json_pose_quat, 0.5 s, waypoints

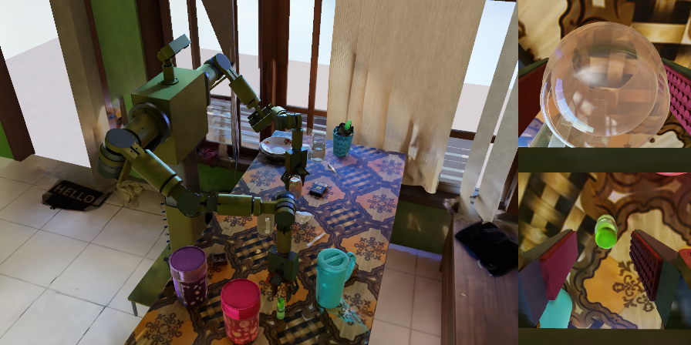R 625 -463 120, 0 1 -100, -98 19 0, 43. L 481 198 87, 0 -1 -100, -66 -75 0, 72. Camera 909 -1476 1345, -28 78 -56, 94 34 0
{"right": {"position": [0.625, -0.463, 0.120], "rotation": [0.002, -0.636, 0.771, 0.002], "gripper": 0.043}, "left": {"position": [0.481, 0.198, 0.087], "rotation": [0.003, 0.937, -0.351, 0.002], "gripper": 0.072}}

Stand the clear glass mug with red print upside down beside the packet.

{"right": {"position": [0.625, -0.463, 0.086], "rotation": [0.000, -0.636, 0.772, 0.001], "gripper": 0.009}, "left": {"position": [0.479, 0.199, 0.051], "rotation": [0.000, 0.936, -0.352, -0.004], "gripper": 0.083}}
